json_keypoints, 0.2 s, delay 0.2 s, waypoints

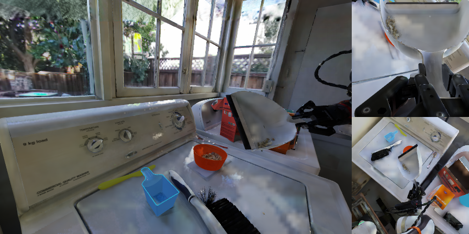R 481 46 219, 61 74 -29, 68 -30 66, 28. Camera 339 680 339, 78 -57 -27, -58 -81 7
{"arm": {"points": [408.7, -43.4, 252.8, 465.2, 52.8, 202.7, 497.7, 38.5, 234.3]}}

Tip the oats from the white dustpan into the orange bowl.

{"arm": {"points": [443.5, -3.6, 231.8, 525.6, 77.7, 197.9, 535.3, 72.5, 215.0]}}
